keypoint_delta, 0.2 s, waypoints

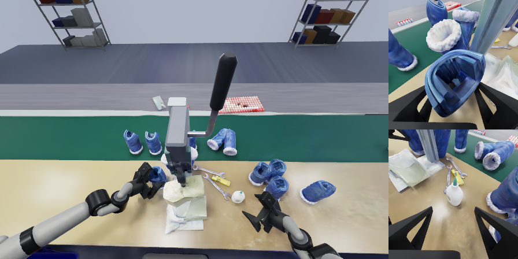R 222 667 168, -56 58 59, 72 0 69, 88. L -177 657 279, 60 56 57, 69 0 -73, 73. Camera 739, -1 76 65, 100 2 0

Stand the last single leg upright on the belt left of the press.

R500500500497500496503500503 L490477499470501532525501472
